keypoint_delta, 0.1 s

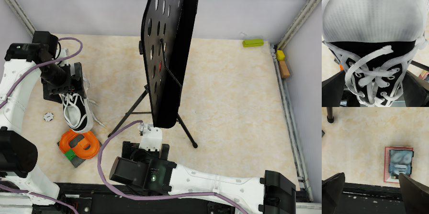R -51 746 160, -14 75 65, 98 19 -1, 82. L -301 710 375, 10 98 19, 98 -14 17, 80. Camera 884, 1 91 42, 100 -1 0

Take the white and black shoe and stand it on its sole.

R514527499511523486523505483 L467517534450513473526494497
